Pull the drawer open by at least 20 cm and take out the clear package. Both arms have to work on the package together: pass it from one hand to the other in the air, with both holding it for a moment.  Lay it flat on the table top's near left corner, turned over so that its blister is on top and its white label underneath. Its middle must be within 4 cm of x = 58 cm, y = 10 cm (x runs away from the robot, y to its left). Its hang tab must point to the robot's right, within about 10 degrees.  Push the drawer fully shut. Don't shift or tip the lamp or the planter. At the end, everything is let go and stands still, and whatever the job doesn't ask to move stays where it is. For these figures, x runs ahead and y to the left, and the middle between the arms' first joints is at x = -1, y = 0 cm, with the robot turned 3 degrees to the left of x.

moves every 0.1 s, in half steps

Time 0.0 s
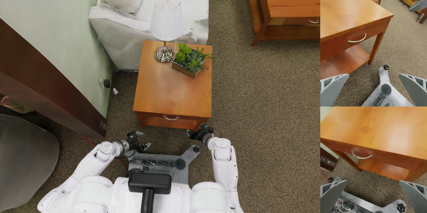C570 R559810322467578554594522526081e582743203 L484815308569562537561477424080e395732222

L506504506504502504460
L513510511506506506460
L528520524513512511465
L536530538519516517484
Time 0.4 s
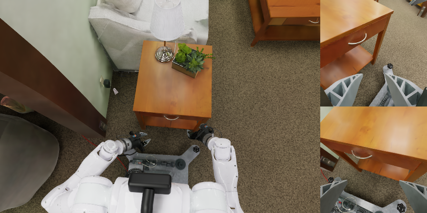C570 R559810322467578554594522526081e582743203 L488818312567564537557488419034e398736226

L555540553528522524494
L566552564536526530500
L580556569540530534500
L583560571540532536500
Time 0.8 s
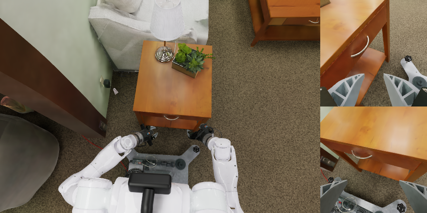C570 R559810322467578554594522526081e582743203 L501829326559568543538523411031e410745239

L583560573540534536500
L579562573538534536500
L568558566534530534500
L560554558532526530500
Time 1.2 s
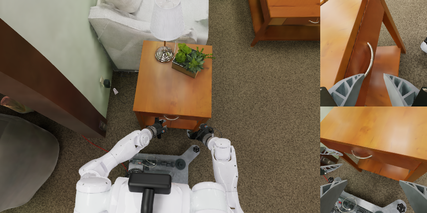C570 R559810322467578554594522526081e582743203 L516840341552569550508554417031e427750255

L545552545528522524500
L534550536521518521500
L522544527513510513500
L517534523506504508500
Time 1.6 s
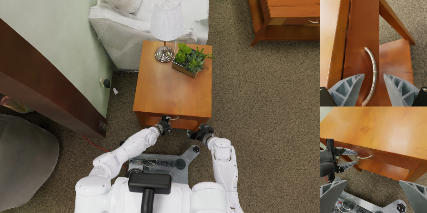C570 R559810322467578554594522526081e582743203 L524849348550568554493565425031e441750263

L509526515
L507516512
L500510506
L500502504
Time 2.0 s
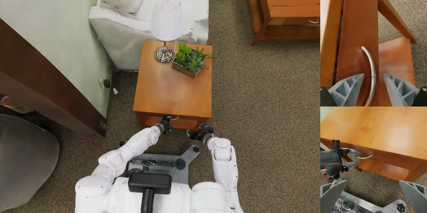C570 R559810322467578554594522526081e582743203 L525852350549568554492566425031e447750265

hold
hold
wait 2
L502502500500500500469
L502502500500500500469
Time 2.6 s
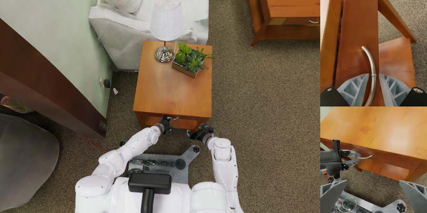C570 R559810322467578554594522526081e582743203 L525852350549568554492566425012e447750265

L500500500500500500483
L500500498500500500494
L497500490498502498494
L497500480500502496494
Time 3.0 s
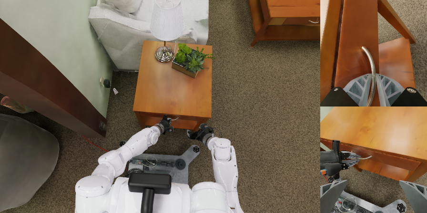C570 R559810322467578554594522526081e582743203 L525852349550568554492566425007e445750264

L495500458500504494494
L494500438500506492494
L491498414499508490494
L490498398497510488494
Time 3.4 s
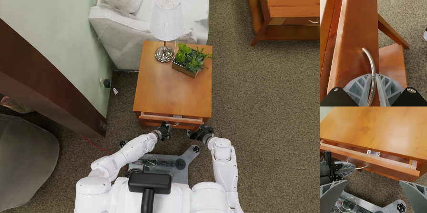C570 R559810322467578554594522526081e582743203 L524852335557565551492566425007e436752257

L489498390497510486494
L489498390499510486494
L489498388499512488494
L489498390497512488494
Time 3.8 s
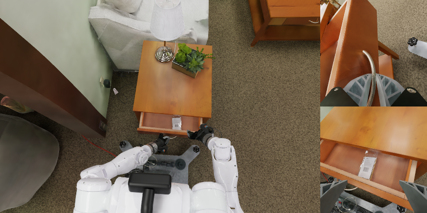C570 R559810322467578554594522526081e582743203 L522851313566560545492566425007e425752247

L490498402497510488494
L493500414499508490494
L494500432500506492494
L494500442498504492494
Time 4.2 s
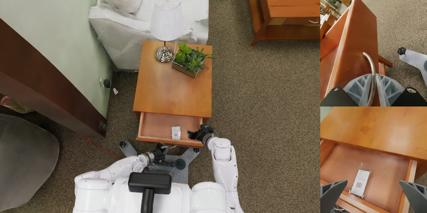C570 R559810322467578554594522526081e582743203 L520851297572556541492566425007e420751241

L498498460498504494494
L498498472
L499500488
L500500494
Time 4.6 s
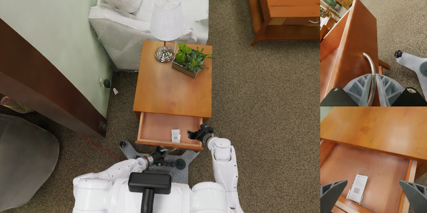C570 R559810322467578554594522526081e582743203 L520851293574555539492565425007e418750239

hold
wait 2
R492502498496502496500 L500498496500500500518
R484506497492504493500 L500498496500500500518
R456512497483508487500 L492494495500500500513
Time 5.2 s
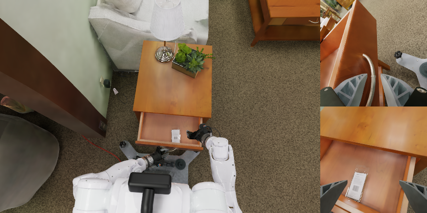C570 R558812322473582550596519521081e581744205 L520851292574554539492565425023e417749238

R441522494475512482500 L482488493
R415544489475508482500 L467470488494498498500
R411576479473512478500e495522580 L459452487488498495500
R396602474473512482500e442546574 L456426499475496486500
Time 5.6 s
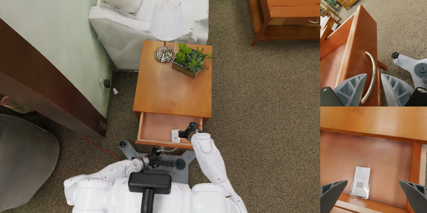C570 R546821320488591540599509509081e583746216 L513844289576555535495559419023e408744237

R391610483477510485500e412554566 L462406506463492478500
R420598499483508491500 L462402528460492476540
R465586514488508493500 L460406535458494477540
R489572517490508493500e480506561 L457422551465494480540
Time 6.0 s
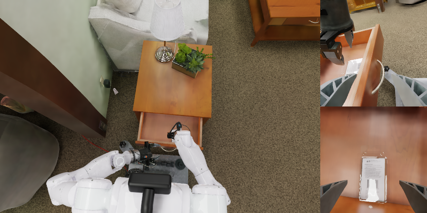C570 R534841320497596529600503501081e570753228 L505826292583551523508530405063e396734239

R493558516492506495500e494500559 L459434555469494482523
R501538514496502494500 L467452546475496488510
R500524508 L469464542481496491500
R496512502 L482476527488498493500
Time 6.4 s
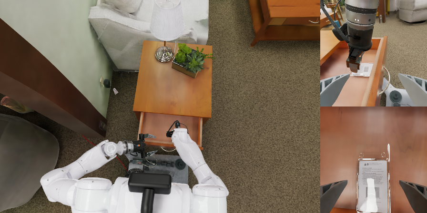C570 R534848322500596526600500498081e569753235 L499816300587546517513511401078e393730243

R496504500e517492519 L485486519494498496500
R496500500e517492517 L493494508
R504500502 L496498506
hold
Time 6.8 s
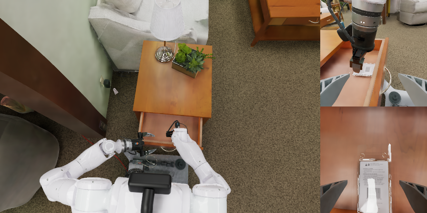C570 R533848323500596527600500498081e571752237 L498815301588545516514509401078e393730243

hold
R498502496
hold
hold
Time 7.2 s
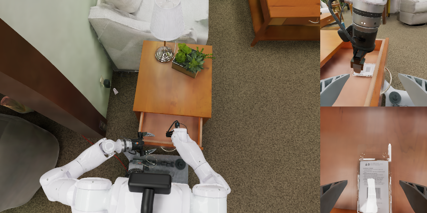C570 R533848322500596527600500499081e571752237 L497815302588545516514509401078e393730243

hold
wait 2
R502504502
R500508502
R500512504498500500500
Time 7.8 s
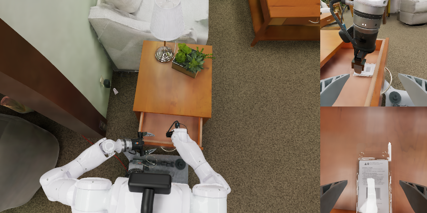C570 R534849322500597526600500498081e571752237 L497815302588545516514509401078e393730243

R500512504e511492523
R498510506e513492523
R504510506
R502506504
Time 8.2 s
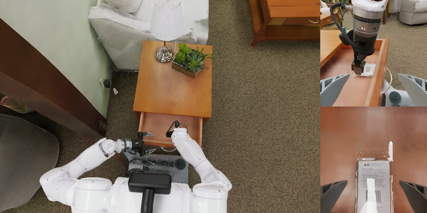C570 R533852323500597525600501498081e572751240 L497815302588545516514509401078e393730243

R500506504500498498500
R498508506
R496510506e507494520
R496506504e511492517
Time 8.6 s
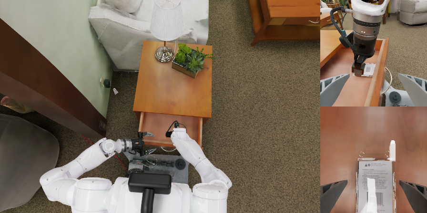C570 R533854323500597525600500499081e572750242 L497815302588545516514509401078e393730243

R504506506
R502508506
R500512504
R496506504
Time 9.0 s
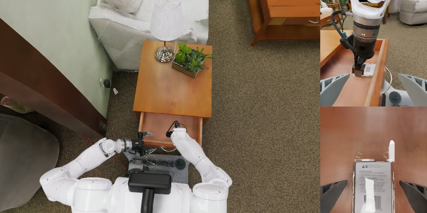C570 R534855323501597525600500499081e573750244 L497815302588545516514509401078e393730243

R498506504
R496508506
R498510506
R496510506e501496516
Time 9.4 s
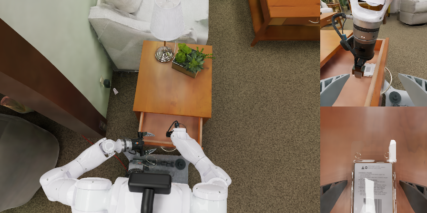C570 R534857324500597525600500499081e572750245 L497815302588545516514509401078e393730243

R498510506e501494516
R500506506
R502500504500498500460
R500500500500498500460
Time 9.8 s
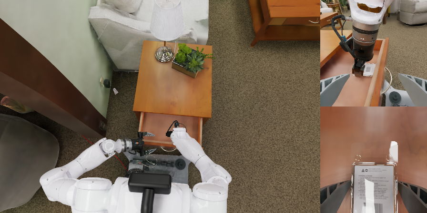C570 R534858325500597525600500499063e572749247 L497815302588545516514509401078e393730243

R498500500500500500460
R498500500500500500460
R498500500500500500460
R498500498500500500460
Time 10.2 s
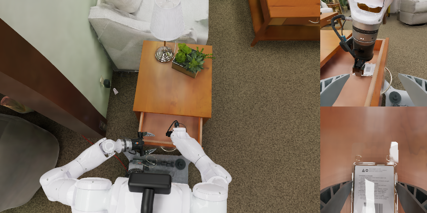C570 R534858325501597525600500499060e573749247 L497815302588545516514509401078e393730243

hold
R498488500 L500496502496500498500
R498476502 L498490506492500497500
R501444512 L497482514486498493500
R505420520 L497478518481496491500
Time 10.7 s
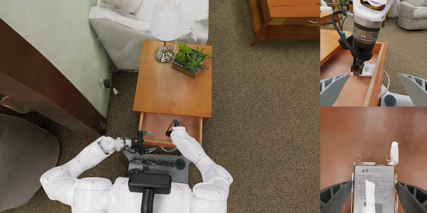C570 R533851325501597524600499500060e575748245 L498812303590543513514500401078e393730245

R496396526507500516490 L495470524477496487500
R488382529510498527490 L496464528471494486500
R488390527514496539490e585456477 L492462535469494486500
R478400527519496549490e591446474 L494462532469494484500
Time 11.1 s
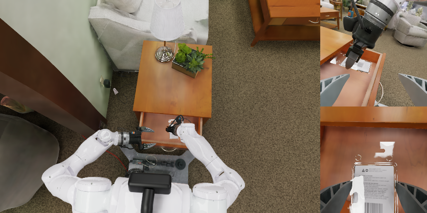C570 R527830329477592531597523504060e586743241 L497804308594534508517476404078e395731248

R489414521517494547490 L494462534469494484500
R485416519517494547490 L494462532469494484500
R485418521517496547490 L494462534469494484500
R483420519517496549490 L494462532469494484500
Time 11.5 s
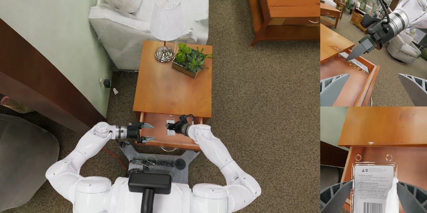C570 R520813331443573538581557513060e598735236 L497795314597524504515452414078e397732252

R485422521517496549490 L494462532469494484500
R489426521517496547490 L494462532467494484500
R485424521517496547490 L496462532467494484500
R483424521515496549490 L494462532469494484500
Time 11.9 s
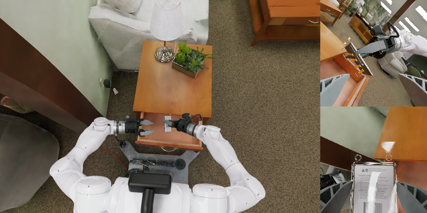C570 R515796334419542542554580524060e600733235 L496786320599512504511430429078e400734255

R481422521515496549490 L494462530469494484500
R479422523517496549490 L494462530469494484500
R475424520517494549490 L496466528471496486500
R473430518515494549490 L496470526473496488500
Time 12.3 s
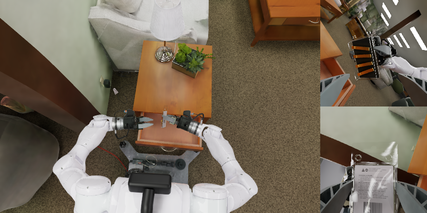C570 R510779337409504540520591536060e594738239 L495778326600501505504415447078e403735258

R477440517512496539490 L497478520481496491500
R481452515510496531490 L499484514488496493500
R487466511507498522490e465520520 L499488510490498495500
R491480511505500514490e473516512 L498492506492498497500
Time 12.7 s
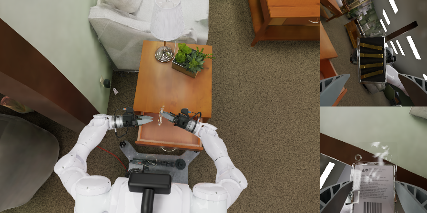C570 R506771338409483537501591542060e587743244 L495775329600497508501410456078e404735259

R501484510502500508490 L498496504
R505492510
R504492508
R504494504
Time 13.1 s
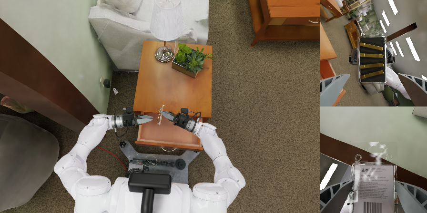C570 R506770339409481537499591542060e585743245 L495774329600496508500410457078e404735259

R504494504
R504494504
R502494504
R502496502
hold
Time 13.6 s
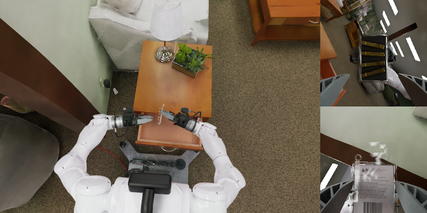C570 R506770339409481537499590543060e585743245 L495774329600497508500410457078e404736259

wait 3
L508500502
L516500501
L536496502
L548496503498500500500
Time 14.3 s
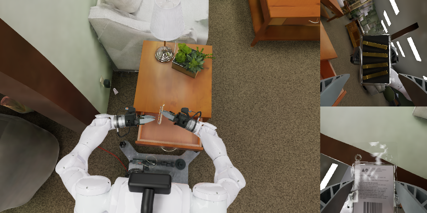C570 R506769339409481537499590543060e586743245 L499775329600498508501410457078e405736259

L548494501
L538494502
L526496500
L520496501
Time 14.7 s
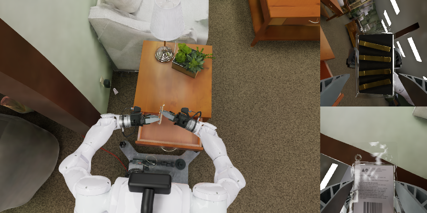C570 R506769339409481537499590543060e586743245 L506775330600498508501409458078e408738259

L510496501500500500460
L504496500500500500460
L500498502502500500460
L500502502500500500460
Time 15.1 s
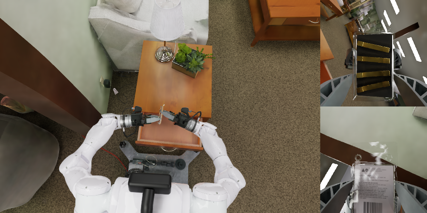C570 R506769339409481537499590543060e586743245 L507774330600497508501409458060e408738259

L500502502500500500460
L500500502500500500460
hold
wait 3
R500500500500500500521
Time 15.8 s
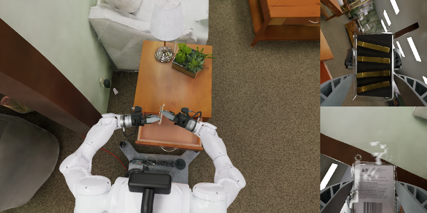C570 R506769339409481537499590543061e586743245 L507774330600497508501409458060e408739260

R502500500500500500521
R502500498500500500517
R504502500
R514504495 L490498497
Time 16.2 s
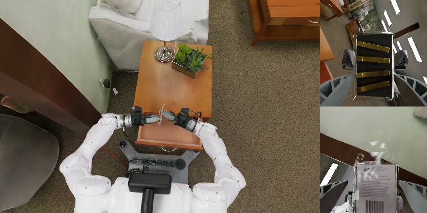C570 R507769339409481537498590543079e586743244 L507774330600498508501409458060e408738260

R524506493 L476498497
R547518479500502496500 L463516512511504511490
R564526468500504494500 L454532527519510521490
R563558444501508476500 L461536547528516530490
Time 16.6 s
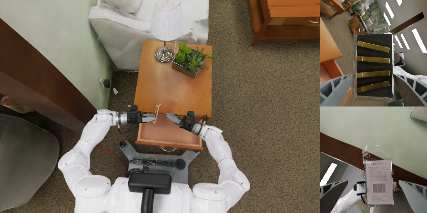C570 R516773334409484539503590543079e591740239 L499779333600508503508415448060e408735265

R550582427502512460500 L469546556532518536490
R545594411501514454460 L478544559534518536490
R542594405501514454460 L476548560534518536490
R542596401499514452460 L476546558534520536490
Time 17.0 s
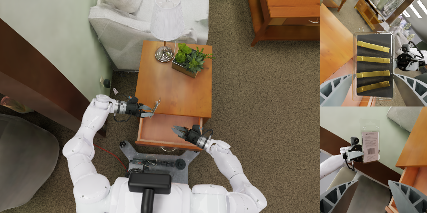C570 R525792318414513549537582543040e601732223 L494789345594535494520435427060e414728279

R542596401499514452460e531446416 L474546560534520538490
R540594401501514454467e521450425 L474546558532520538490
R540594403501516454485 L474546558532518538490
R540596401499514454500 L476546558534518538490
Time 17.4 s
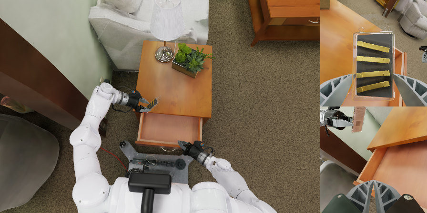C570 R534812301430540559568562538000e606723209 L488799357579561494523462410060e423722290

R538594401499514454500 L473548556534520536490
R531600420499516452500 L475548556532520536490
R518608433499516454500 L474548558532520538490
R500598474500514462500 L477548554534520538490
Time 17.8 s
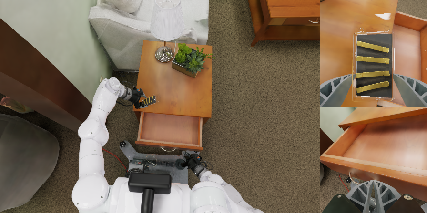C570 R542833288455560566589533530000e602723202 L482809369559581502515492402060e432718295

R490592503498512466500 L479552547534520538490e519492509
R488568525502510474500e439564492 L486560533532522538490
R487554523503508482500e444554495 L492566527532522538490
R493540514501506488500 L501560514528518530490
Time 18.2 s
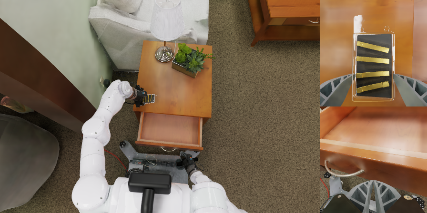C570 R541847291471566569596516524000e592734200 L479821378537591518500519402060e435718296

R495524510500504492500 L504556502522516527490
R494512502 L504540498513512517490
R494504498 L506526496507508510490
R496502496 L500514498504502506490
